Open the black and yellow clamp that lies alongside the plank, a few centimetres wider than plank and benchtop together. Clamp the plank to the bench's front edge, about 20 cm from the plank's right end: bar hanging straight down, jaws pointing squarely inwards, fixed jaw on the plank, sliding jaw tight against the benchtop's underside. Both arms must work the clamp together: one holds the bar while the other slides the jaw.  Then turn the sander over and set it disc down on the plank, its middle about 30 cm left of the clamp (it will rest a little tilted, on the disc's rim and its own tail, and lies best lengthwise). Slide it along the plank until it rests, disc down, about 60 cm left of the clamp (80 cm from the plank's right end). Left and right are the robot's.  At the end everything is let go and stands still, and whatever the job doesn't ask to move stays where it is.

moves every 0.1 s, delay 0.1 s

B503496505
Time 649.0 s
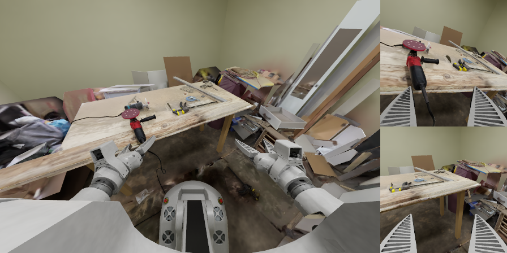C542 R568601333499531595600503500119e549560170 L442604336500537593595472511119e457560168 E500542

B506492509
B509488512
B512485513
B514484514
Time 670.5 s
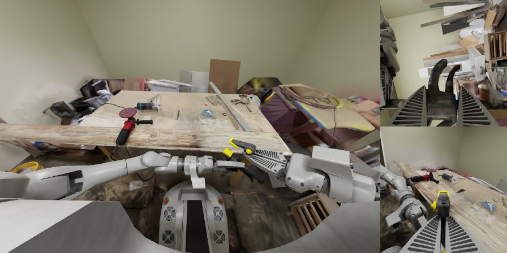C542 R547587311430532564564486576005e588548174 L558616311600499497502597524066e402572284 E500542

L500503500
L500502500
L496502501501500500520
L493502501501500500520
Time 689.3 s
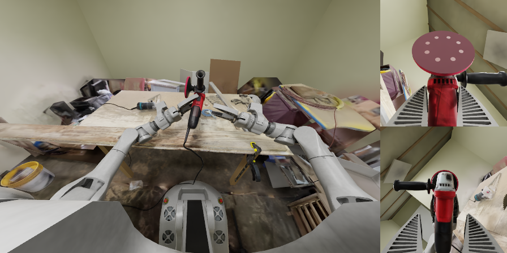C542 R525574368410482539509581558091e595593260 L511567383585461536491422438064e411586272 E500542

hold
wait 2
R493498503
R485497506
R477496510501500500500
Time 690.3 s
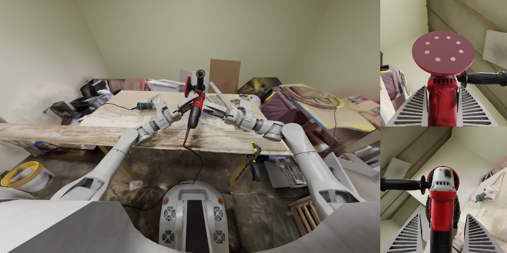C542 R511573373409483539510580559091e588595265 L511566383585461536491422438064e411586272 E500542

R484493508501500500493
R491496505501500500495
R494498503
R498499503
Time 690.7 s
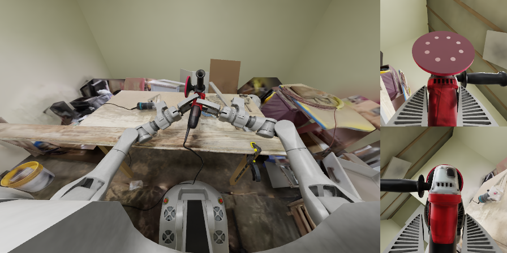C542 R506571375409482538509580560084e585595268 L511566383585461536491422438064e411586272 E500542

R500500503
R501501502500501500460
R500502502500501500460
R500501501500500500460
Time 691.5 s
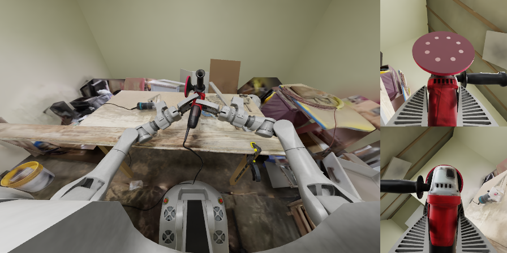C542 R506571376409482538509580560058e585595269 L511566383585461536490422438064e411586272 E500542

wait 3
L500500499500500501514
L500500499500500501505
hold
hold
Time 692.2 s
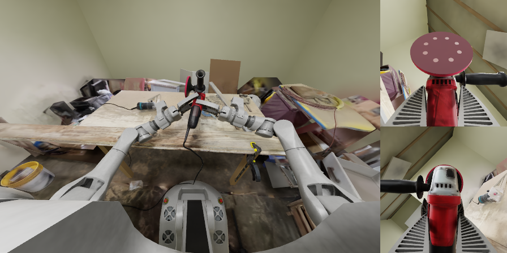C542 R506571376409482538509580560058e585595269 L511566383585461536491422438070e410586272 E500542

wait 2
L493504496500500500514
L485507493500500500514
R501498500 L468518486500500501508
R501496500 L456528481
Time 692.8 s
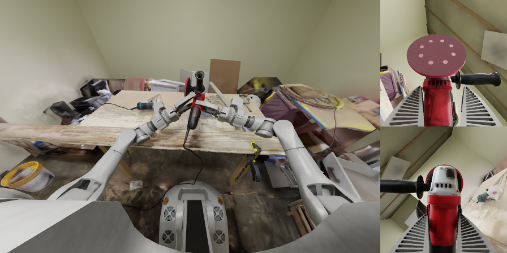C542 R505573376409483538510580559058e586594269 L504566379584459535489423437084e407584268 E500542

R501498500504497493490 L456530477500496510500
R501500498507494487490 L461528474501493519500
R501499497508492484490 L470522470502493521500
R501499497508492484490 L475520471501493521500
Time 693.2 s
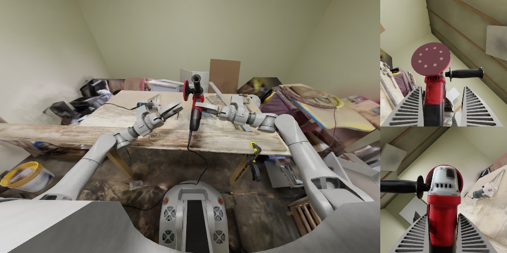C542 R505576375405496531518574565058e591590274 L487572370587473541508426433084e396578253 E500542

R502499497508492483490 L477519472501493521500
R502498497509492484490e525473522 L478519472501493521500
R502497497509492484490e523472521 L478519473501493521500e490479452
R504498500509493483490 L478520473501493521500e494480452
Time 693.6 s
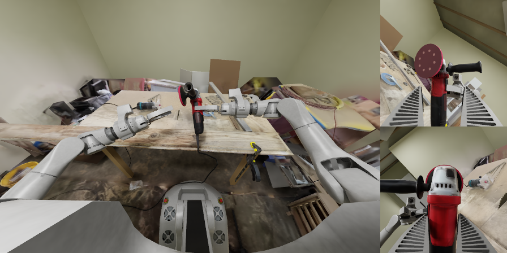C542 R508580371404520521529560575058e602579281 L477573358586497551538438432084e391567230 E500542

R503497500509493483490 L477521473501493520500
R501497499509492484490 L476521473501493520500
R502497499509492484490 L475520473501492520500
R502498500509493483490 L475519473501492520500
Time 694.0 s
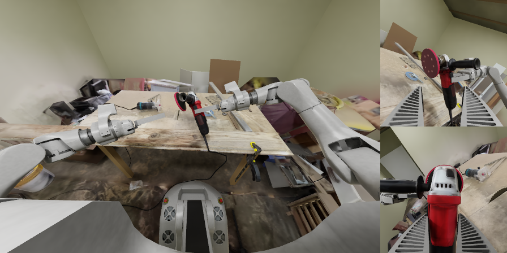C542 R509583370410541514533544584058e606569290 L467576348578516560560455434084e391559212 E500542

R502500500509493483490 L475519474500492519500
R502502500509492483490e508468519 L474518476500492519500
R503506500509492483490e507469518 L475516478501492518500
R505506504511493482490 L476514479501493516500
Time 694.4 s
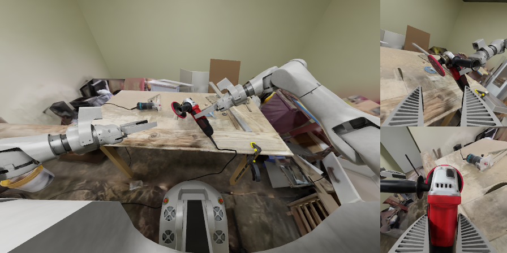C542 R509589368420559509532530590058e608561296 L458579341567531567574473438084e395552197 E500542

R504511504510493482490 L478512482501493514500
R502517500509492483490 L479510485501494512500
R502519501510492483490 L479509487501494512500
R501520501509492483490 L479509487501494512500
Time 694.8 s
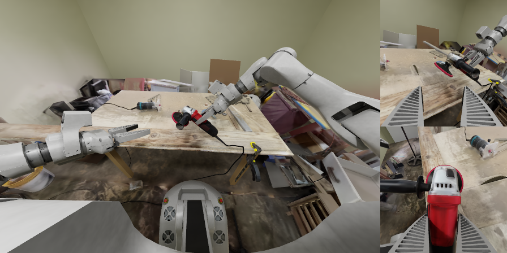C542 R511599367436576509527511596058e607554301 L451582335556539573582488443084e403547185 E500542

R501520502509493483490 L480508487502494512500
R501519503510493483490 L479507487502494512500
R501514504509494486490e492484512 L482506489501495509500
R501508507507496490490e494485511 L485506491500496507500
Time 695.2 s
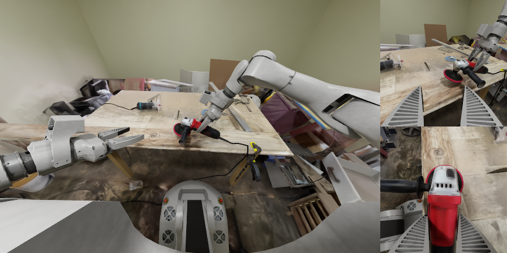C542 R512611364454588510517497599058e604550306 L445583330546544577586502448084e410543177 E500542

R501499510506499495490 L489506495500498504500
R500495510504500498490 L493505498
R501495509503501499490 L493504500
R502496508 L492505501
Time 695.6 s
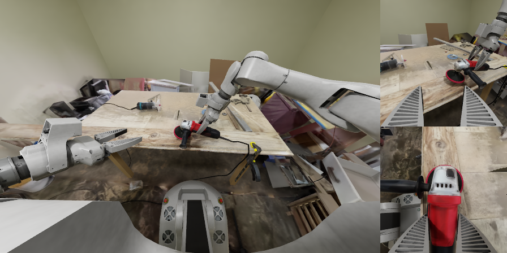C542 R512612365458590512515494599058e603547308 L444583329544545578586504449084e412542175 E500542

R502496507 L492505501
R502496508 L492504501
R501496507 L494503500
R500497504 L496502500
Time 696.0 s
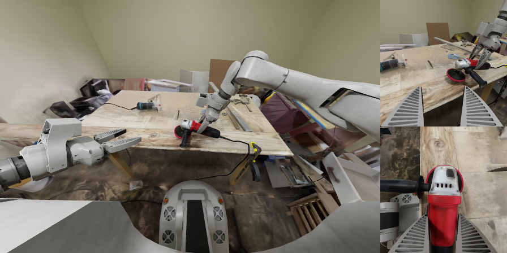C542 R512611366458590513515493599058e603547308 L443584329543545578586505449084e412542175 E500542

R500498503 L498501500
R501499502
hold
hold
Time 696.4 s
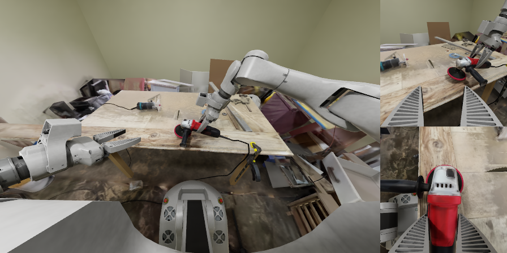C542 R512611366458590514515492598058e603547308 L442584329543546578586505450084e412542175 E500542

R500503500
R499508500500499500490
R499512499
R499515497
R499514496498499499490
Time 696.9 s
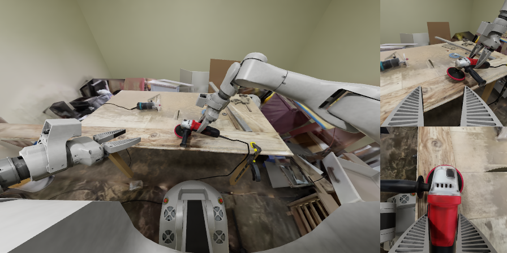C542 R512614368458590514515491599058e603548307 L442584329543546578586505450084e412542175 E500542

R499512497e500497500
R499508496
R499504498
R501506498
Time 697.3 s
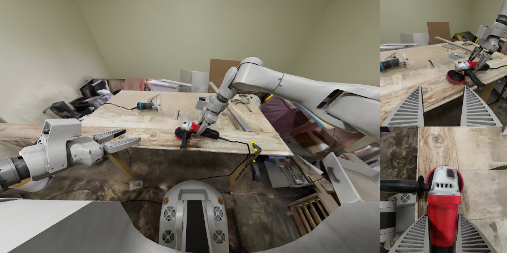C542 R512616368459590513514492599058e602548308 L442584329543546578586505450084e412542175 E500542

R500507496
R501507496
R501505496
R501504496
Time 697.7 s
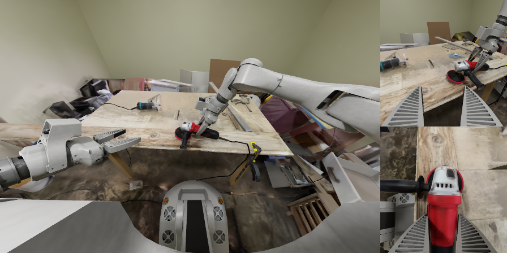C542 R512617368459590513514492599058e603549307 L442584329543546578586505450084e412542175 E500542

R501504496
R501504496
R500503497
R500503497
R500503497
R500502498500500500514
R500501498
R501501499500500500522
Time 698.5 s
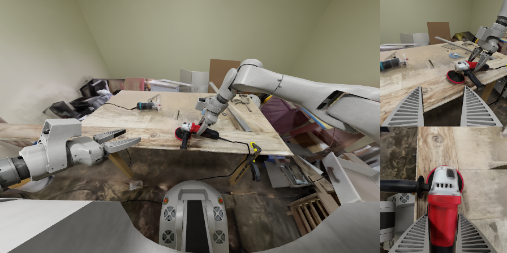C542 R509618371458590513513491599067e601549310 L439585331542546578587505450084e410542177 E500542

R502500499499500500513
R509504498500500506511
R517508496501500512507
R524516492500500514500e541511455
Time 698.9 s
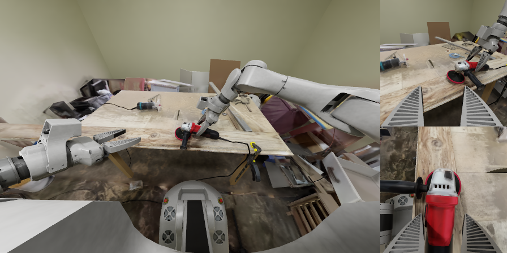C542 R511618371448584515513490599084e608551302 L439585331542546578587505450084e410542177 E500542

R525519490500500514500e537508454
R526516494501500514500
R526518493500500514500
R525517492500500514500
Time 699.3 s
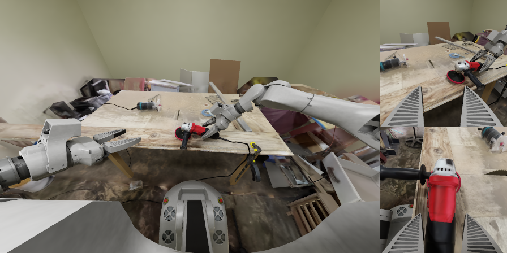C542 R519622370433573516513490599084e619554288 L439585331542546578587505450084e410542177 E500542

R525516492500500514500
R520514493500500512500
R515512494499500509500
R509508494499499505500
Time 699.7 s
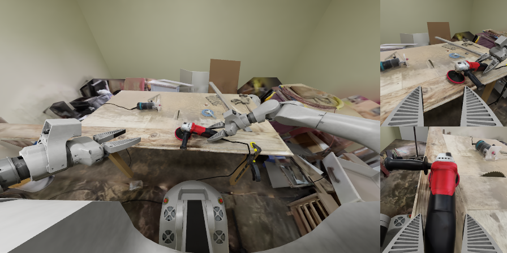C542 R526626369422560517514491599084e623556278 L439585331542546578587505450084e410542177 E500542

R506506495499500503500
R503504496
R502503496
R501502497498500500460
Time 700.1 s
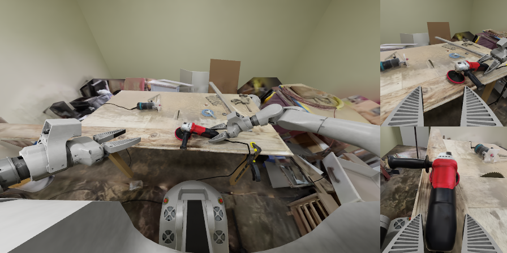C542 R527627369420558517514491599084e624557276 L439585331542546578587505450084e410542177 E500542

R500502497498500500460e498505499
R500502498499500500460
R499503497499500500460
R499502497499500500460
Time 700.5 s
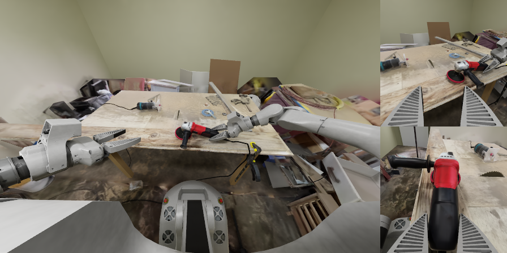C542 R527627368420558517515492599062e623558276 L439585331542546578587505450084e410542177 E500542

R499502497499500500460
R499502497
R499502498
R500502498
R500502497
R499502497
R499502498
R500502498
R500502497
R499497497501500495490
R499492497502500490490
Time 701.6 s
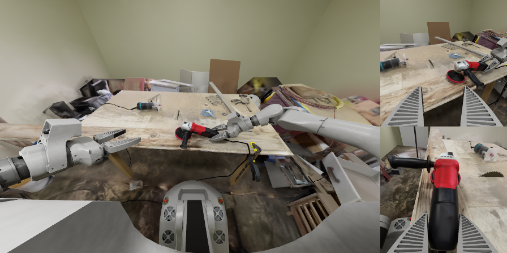C542 R527627367423561517514491599062e624556277 L439585331542546578587505450084e410542177 E500542

R498482498505499484490
R498472503508499481490
R494469503507498482490
R490470503506498484490
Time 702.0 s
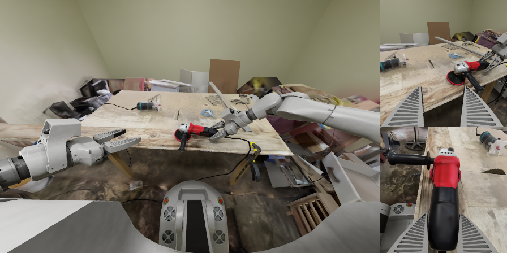C542 R526621367438575521510481598062e624553280 L439585331542546578587505450084e410542177 E500542

R482478503504498492490e488505521
R478488503503499498490e488511514
R471497501
R463498499
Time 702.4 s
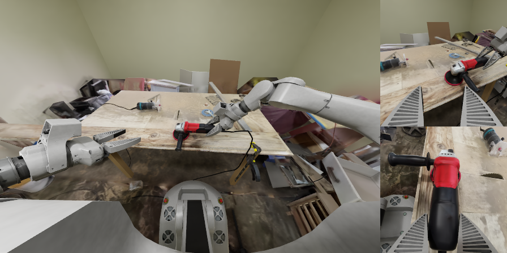C542 R518617369444579524508476597062e618555289 L439585331542546578587505450084e410542177 E500542

R457496498
R455496496
R455497495
R455497495
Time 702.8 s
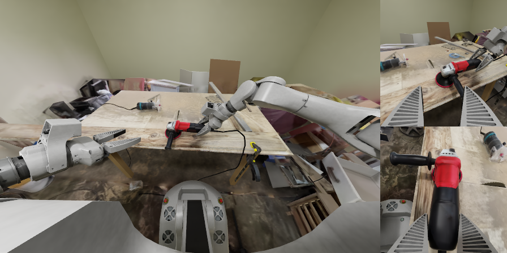C542 R502616369444579525508476597062e608559298 L439585331542546578587505450084e410542177 E500542

R456497495
R456496495
R456497495
R455497494e464510517
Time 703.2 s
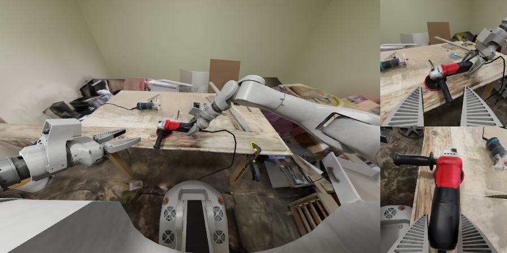C542 R487616370444579525509475597061e596563305 L439585331542546578587505450084e410542177 E500542

R455497494
R455498492
R455498492
R455498492
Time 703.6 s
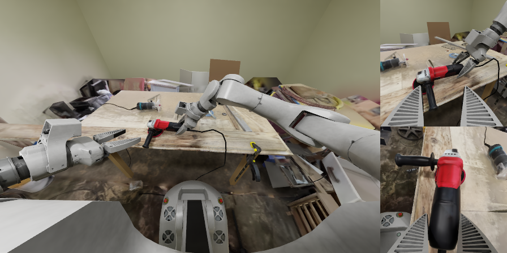C542 R473616370444579525509475597061e584565310 L439585331542546578587505450084e410542177 E500542

R456497493
R456497492
R461497492
R465497492
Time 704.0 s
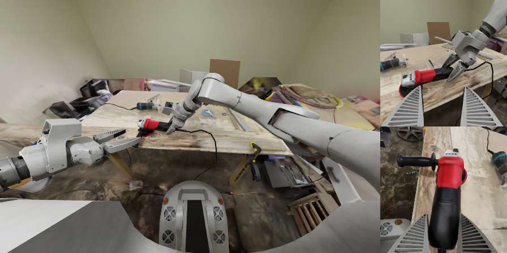C542 R458616370444579525508475597061e571565313 L439585331542546578587505450084e410542177 E500542

R475498493
R482498492
R493506495496499506490e508503497
R499514496493499511490e523512490
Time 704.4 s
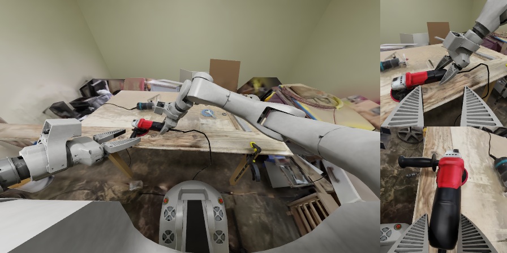C542 R451616370441577524508476597061e567566313 L439585331542546578587505450084e410542177 E500542

R507520499492499512490
R509520499491499513490
R508516499492499511490
R506513498493500509490
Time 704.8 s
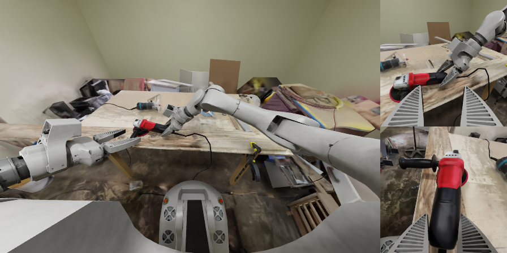C542 R454624372428568516511488599061e576571308 L439585331542546578587505450084e410542177 E500542

R503508497495499507490
R503506497496499506490
R502504498496499505490
R501503497496499505490
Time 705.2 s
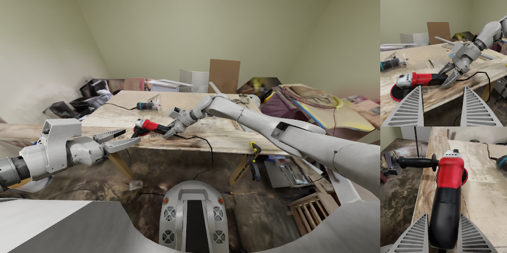C542 R455626372424563513511492599061e579574305 L439585331542546578587505450084e410542177 E500542

R500501497497500503490
R501499497
R501499497
R501499498
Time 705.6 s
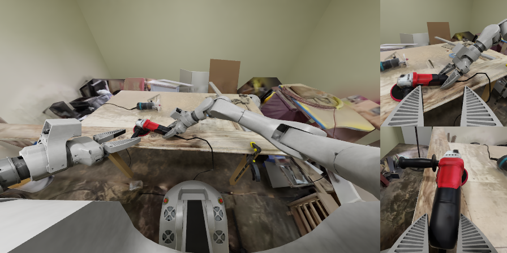C542 R455626372422561512511493599061e579575304 L439585331542546578587505450084e410542177 E500542

R501499498
R501499498
R500499498
R500499498
R501501498
R501502498
R501503498
R502504498
R502504498
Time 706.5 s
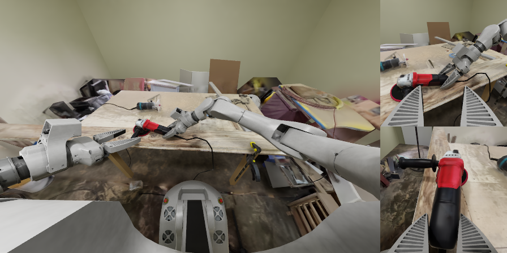C542 R455626372422561512510493599060e579575304 L439585331542546578587505450084e410542177 E500542

R502503498
R503503498
R503504498
R503504498
R503503498
R503503498
R503504498
R502503499499500500514
R502502499499500500506
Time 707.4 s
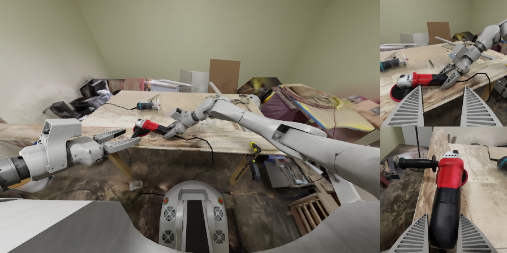C542 R455626372421561512510493599061e580575304 L439585331542546578587505450084e410542177 E500542

R504497499499500500527
R505492499500500500522
R515474498500500500514
R525459496
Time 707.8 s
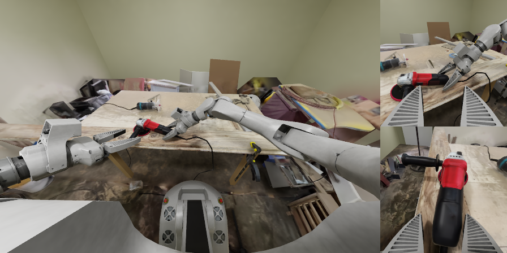C542 R457623371421561512510493599087e583573304 L439585331542546578587505450084e410542177 E500542

R532453497
R533454496
R527463497
R521473498
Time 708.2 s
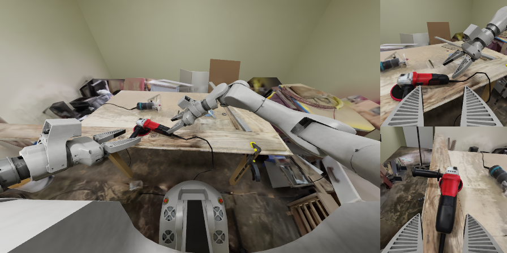C542 R468605370421560512510493599088e590568305 L439585331542546578587505450084e410542177 E500542

R511486498e504498499
R505494500e499502499
R501500498
hold
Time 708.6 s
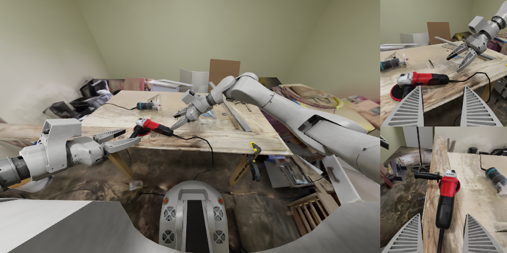C542 R471602370421561512510493599088e593567305 L439585331542546578587505450084e410542177 E500542

hold
hold
hold
hold
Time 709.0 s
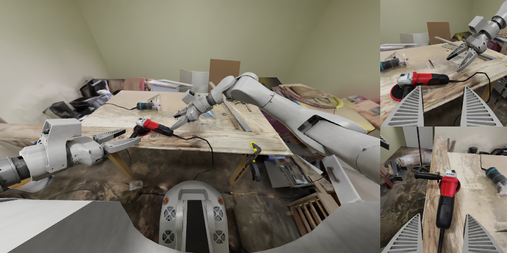C542 R471601369421561512510493599088e593567305 L439585331542546578587505450084e410542177 E500542

hold
hold
hold
hold
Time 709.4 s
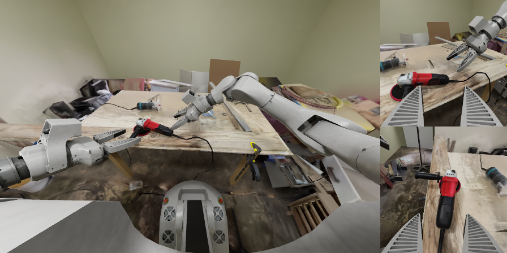C542 R471601369421561512510494599088e592567305 L439585331542546578587505450084e410542177 E500542

hold
hold
hold
hold
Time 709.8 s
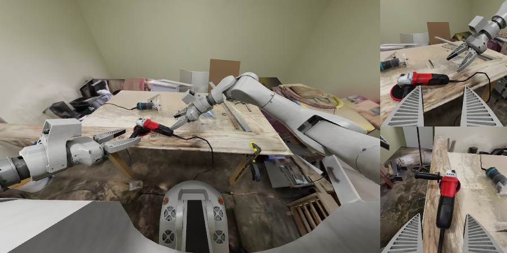C542 R471601369421561512510494599088e592567305 L439585331542546578587505450084e410542177 E500542

hold
hold
hold
hold
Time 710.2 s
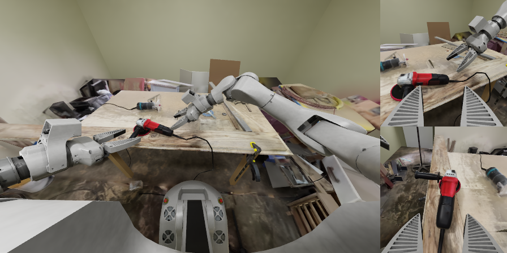C542 R471601369421561512510494599088e592567305 L439585331542546578587505450084e410542177 E500542

done
